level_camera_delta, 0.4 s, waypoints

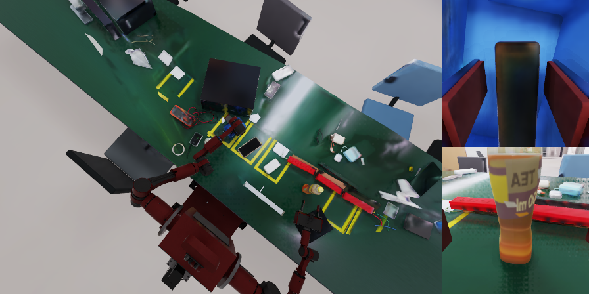R 585 1339 -120, 31 14 94, 95 1 -31, 92. L 116 1430 428, 15 98 14, 70 0 -72, 40. Camera 1472, 0 98 19, 100 0 0

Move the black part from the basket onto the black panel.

R500500500500500500499 L499504500500500500499
